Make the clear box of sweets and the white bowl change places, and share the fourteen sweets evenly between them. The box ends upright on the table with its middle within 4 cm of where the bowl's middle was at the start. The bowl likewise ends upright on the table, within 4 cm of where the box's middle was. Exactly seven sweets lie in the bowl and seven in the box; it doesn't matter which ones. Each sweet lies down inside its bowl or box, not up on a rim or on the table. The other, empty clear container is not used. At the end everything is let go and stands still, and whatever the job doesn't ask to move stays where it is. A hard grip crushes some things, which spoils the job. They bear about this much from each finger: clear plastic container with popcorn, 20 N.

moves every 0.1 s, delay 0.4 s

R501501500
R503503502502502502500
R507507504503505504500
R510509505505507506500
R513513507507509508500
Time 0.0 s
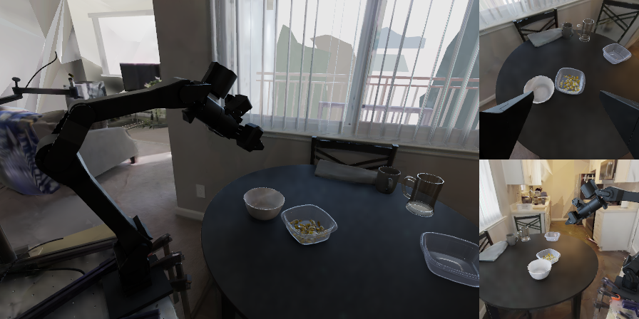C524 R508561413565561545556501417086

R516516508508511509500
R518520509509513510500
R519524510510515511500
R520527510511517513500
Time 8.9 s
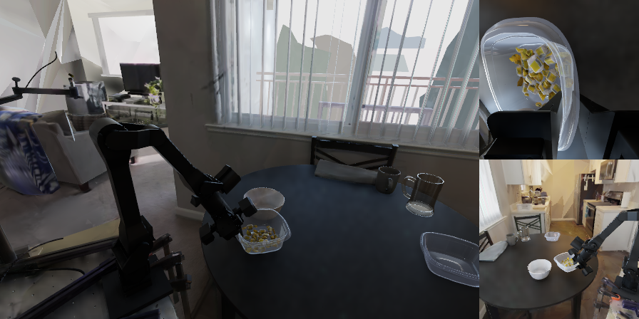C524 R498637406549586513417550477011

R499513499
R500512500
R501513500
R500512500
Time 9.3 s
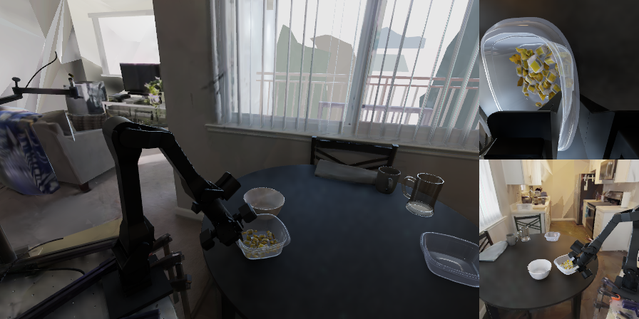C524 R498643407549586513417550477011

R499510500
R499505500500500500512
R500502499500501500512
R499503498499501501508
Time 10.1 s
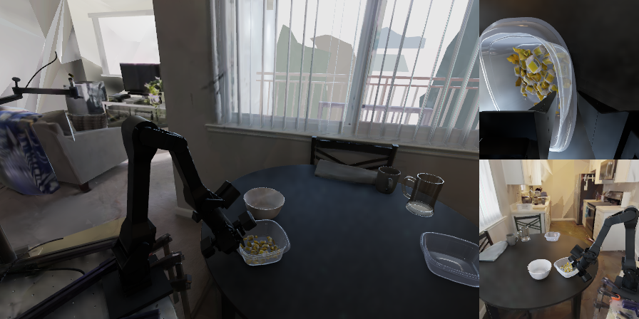C524 R499650407549586513417551477025

hold
R492488498
R486475497
R483470495
R483470495
R490482497
R496495499
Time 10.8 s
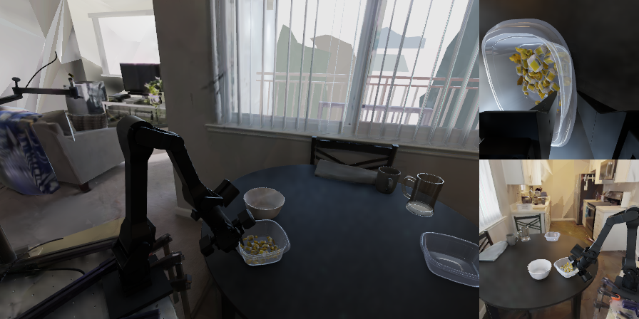C524 R498648407549586513417551477024

hold
hold
hold
hold
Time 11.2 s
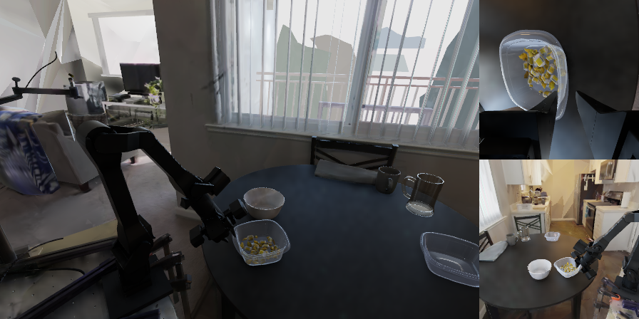C524 R491638405549587512416550477024

R502499500500499501500
R504499503497496502500
R509499506494492504500
R513498509491488507500
R516498510489486509500
R519498511488483510500
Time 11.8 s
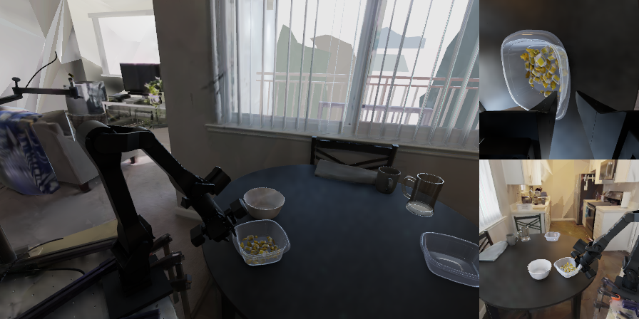C524 R492637405549586512417550477024

R520499510488481511500
R520500509489480512500
R520500508491480513500
R519500506493481513500
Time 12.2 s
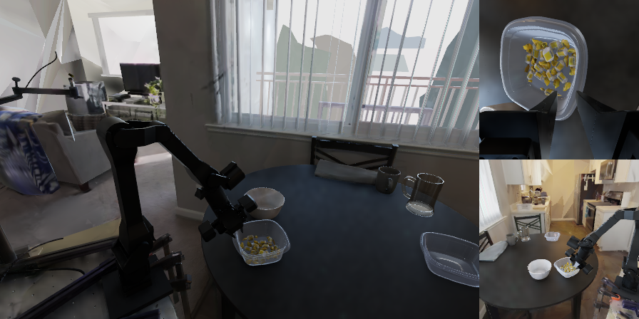C524 R498637408538592508418537457024

R517500505494482513500
R514501503496484512500
R512500502498487510500
R509501501499490507500
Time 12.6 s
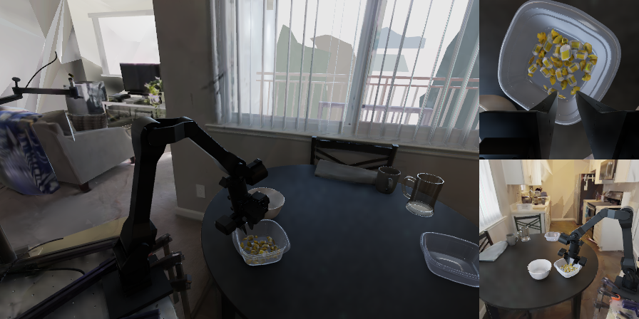C524 R506636412520598503429516432024

R505501500499494504500
R501501501500497502500
hold
hold
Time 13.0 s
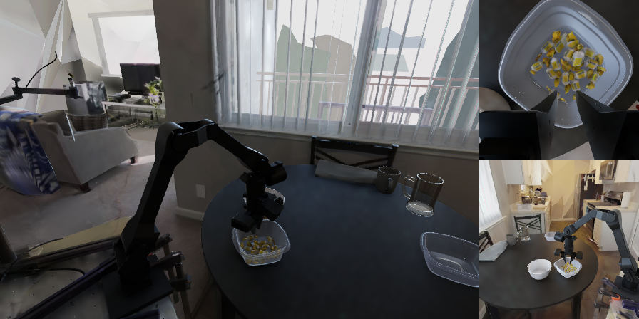C524 R511637413504600500443503418024

hold
hold
R505503502501507500500
R509506505502514499500
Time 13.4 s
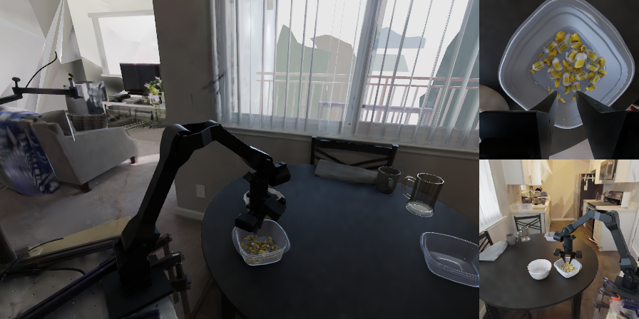C524 R512637413502600500446501416024

R507506504502513499500
R507506505502513499500
R510507506502514499500
R508506504502512500500
R507506504502512500500
R509507505503515499500
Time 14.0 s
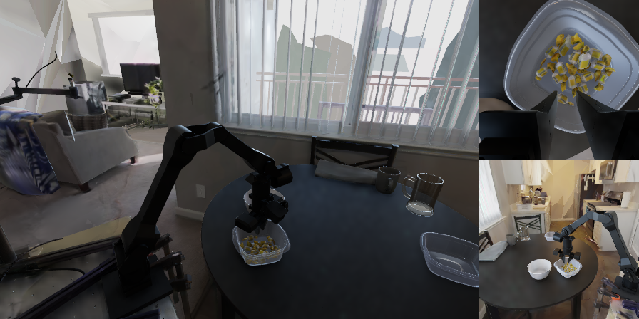C524 R515639414503600502434503425024

R508506505502513499500
R508506505502512499500
R510507506503514499500
R507505505502512499500
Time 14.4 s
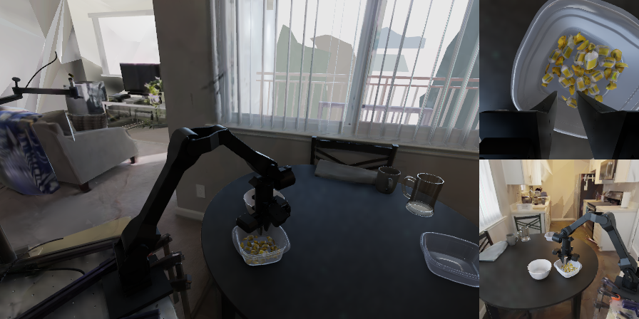C524 R517641416504600503424505435024

R506507504502510500500
R507510504502511499500
R506510503502511499500
R504510502501506500500
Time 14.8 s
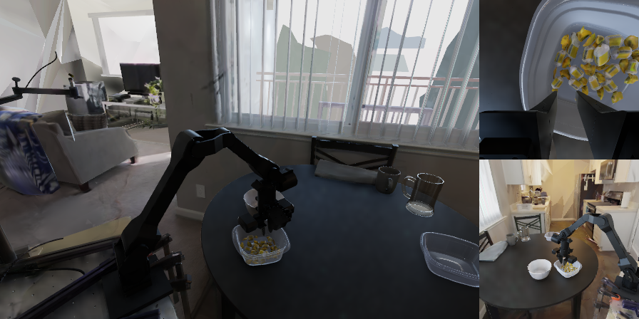C524 R521644419507600506411508454024

R503513501
R502515502
R501516502
R501511501
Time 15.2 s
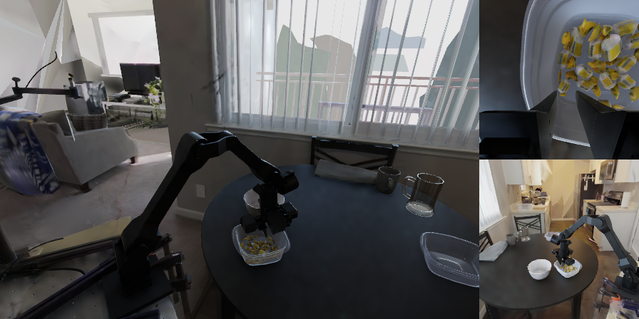C524 R523648420509599507406510467024

R501505500500500500483
R500501500500500500483
R500501499500500500495
hold
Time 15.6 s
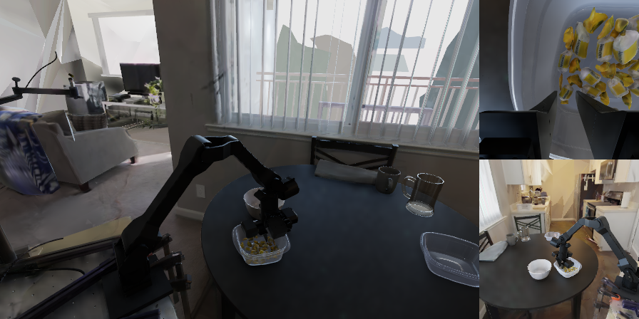C524 R524653421508599507406510468024

R498502499
R499502500
R498493499
R498483497
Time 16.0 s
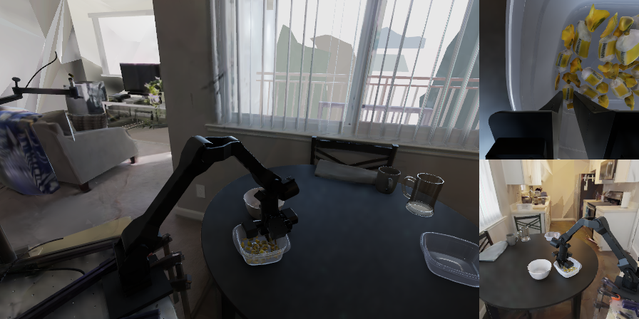C524 R524654421509599507406511468010

R497471498499496500500
R499463499499493500500
R500464509499491500500
R500468518499490499500
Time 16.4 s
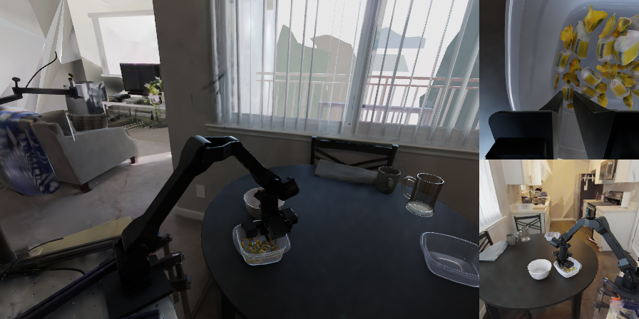C524 R524652421508599507406510468010

R500471529499489499500
R498474534498489500500
R499473538498489499500
R499473539498488499500
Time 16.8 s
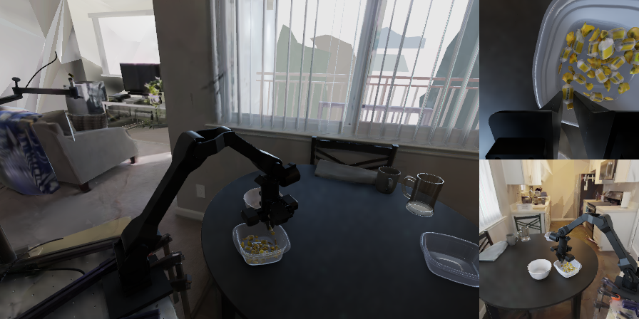C524 R523639423507600507410509458010

R499477533499490500500
R499482526499492500500
R500491513499496500500
R500496504
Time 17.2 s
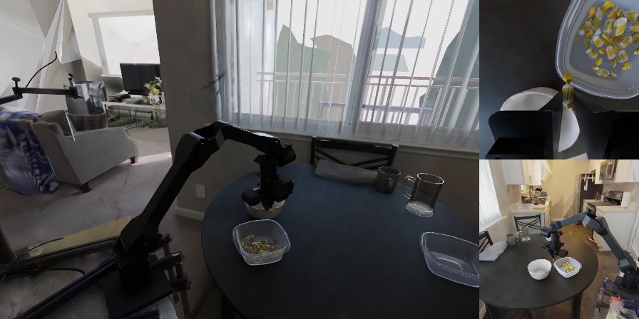C524 R523629436507600505417509445010

hold
hold
hold
hold
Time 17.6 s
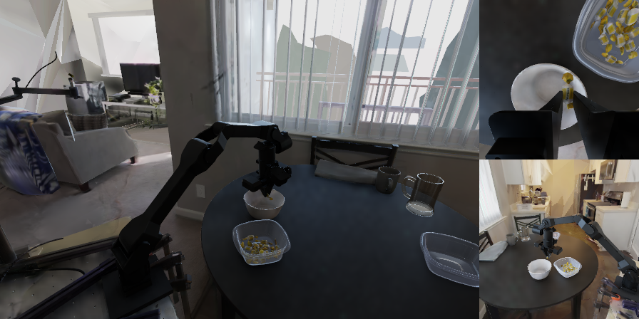C524 R522623445506600505423508437010

hold
R503515511501493499500
R506549535502480495500
R504579552502469493500
R499571545502473494500
R498533521501487497500
R501506505
R502498500
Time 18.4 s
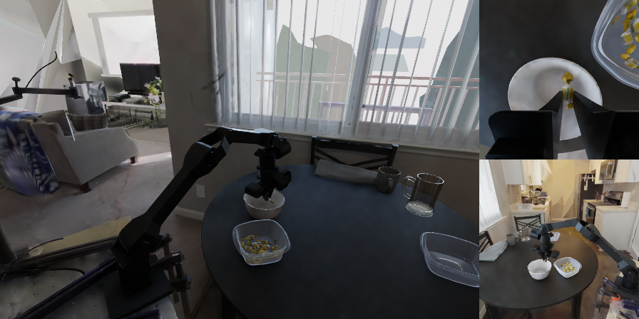C524 R524636453509599508435512425010

hold
hold
hold
R500498501500500500514
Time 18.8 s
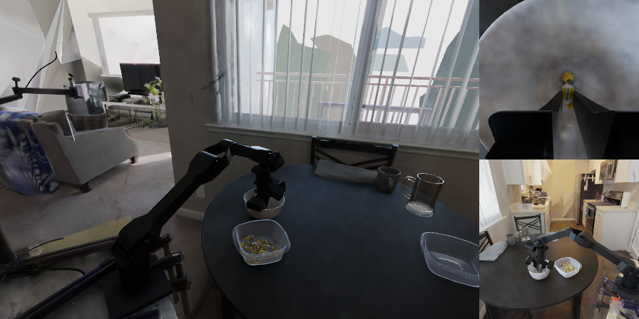C524 R523649461511599510450514414010

R500498500500500500514
R498490495499496500509
R497482488497493501500
R495474482495488502500
R494468478495486503500
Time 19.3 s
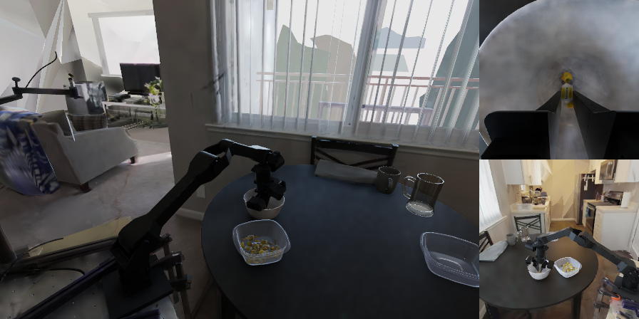C524 R524649461511599510450514414014

R495471480496487502500
R495476484496489502500
R497488492498494501500
R499496497
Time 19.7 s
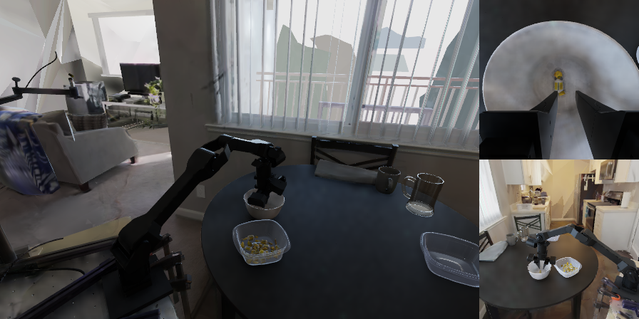C524 R523643457508599508458511410023

hold
hold
hold
hold
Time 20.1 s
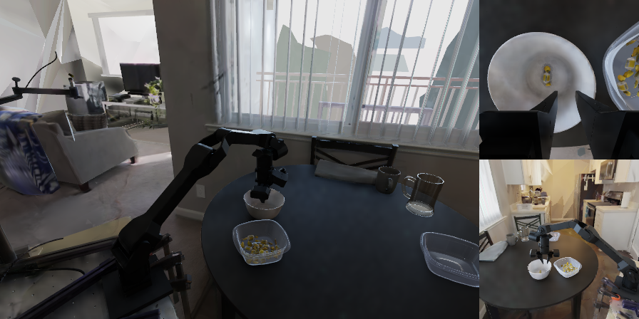C524 R521633451505600504472505404023

hold
R500500498499498500500
R501500494499495500500
R502499491499492500500
R502500488499489499500
R502500486499487499500
R501499484499484499500
R501500481498482499500
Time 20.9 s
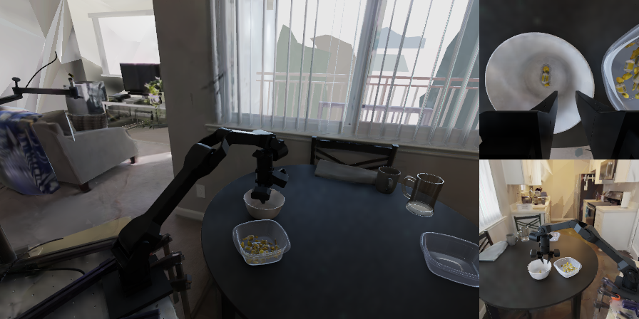C524 R521633449505600504476505403023

R500500480498481499500
R499501478498480500500
R498501476498479500500
R498501476499477500500
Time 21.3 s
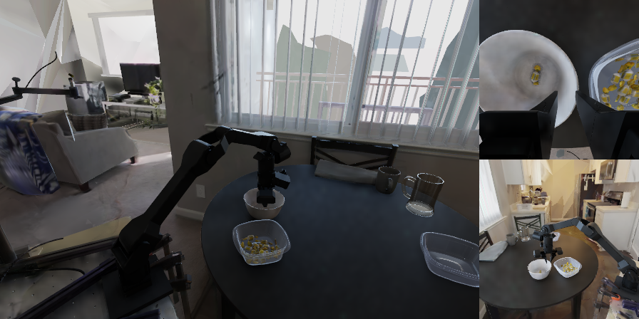C524 R522633444504600504492504400023

R497501474498476499500
R495502474498476499500
R494502474498476500500
R494502474499477500500
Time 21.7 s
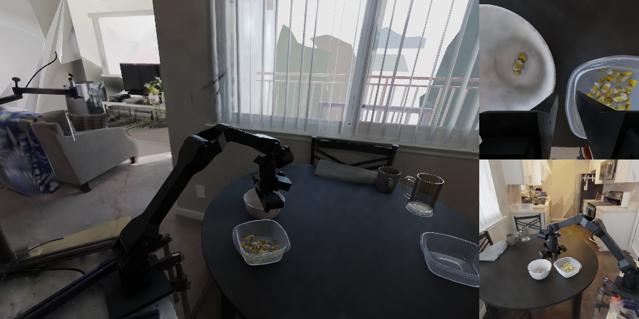C524 R522633434504600502523502403023

R492503474499477500500
R491503475499477500500
R490503476498478500500
R490502477499479500500
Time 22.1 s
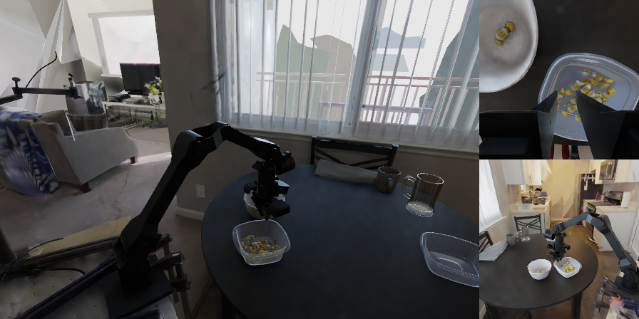C524 R520634424503600502554500416023

R490503478499480500500
R490503480499481500500
R490503482499483500500
R492503484499486500500
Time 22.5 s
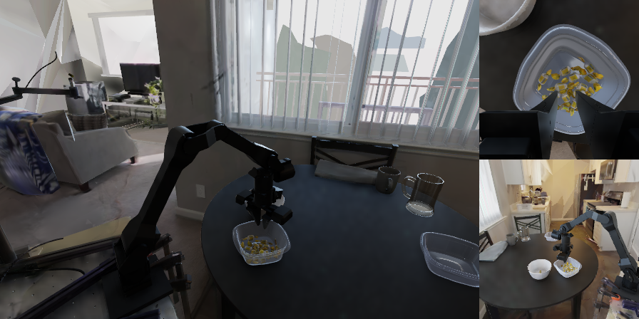C524 R517635414502600502577500436023

R493503487499488500500
R494502490500490500500
R496501493500492500500
R497500496500495500500
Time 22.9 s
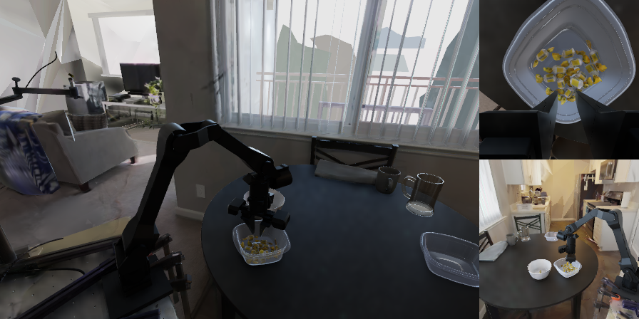C524 R514636407501600501589500455023

hold
hold
hold
hold
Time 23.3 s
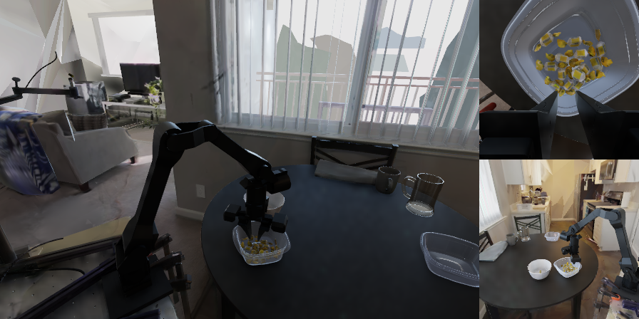C524 R511637403500600501595500468023

hold
R500506502
R499511503500501500500
R497515503
R498511502
R499512502
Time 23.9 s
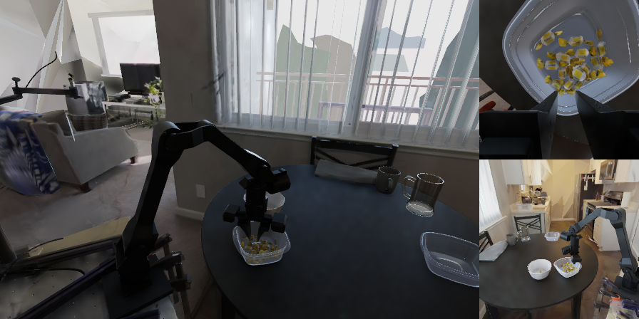C524 R511637403501600501595500470023

R499513502500501500500
R498516502
R498516502
R498515502
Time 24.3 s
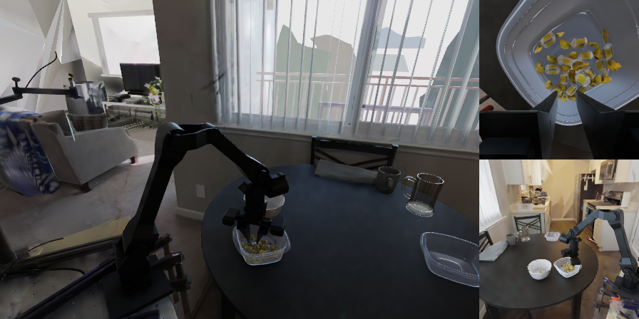C524 R510641404501600501595500469023

R498511501
R499512500
R500514500
R499516500
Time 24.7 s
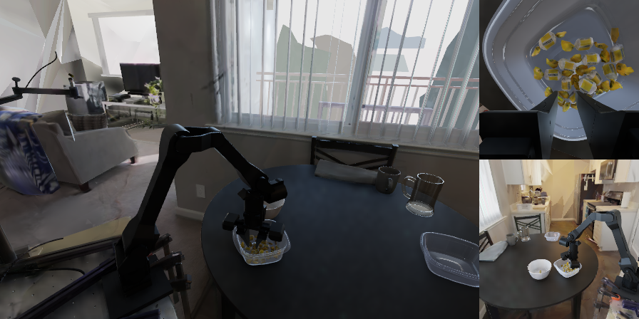C524 R510646405501600501595500468023

R499511499
R499505500500501500484
R499502500500501500484
R499502499500500501492
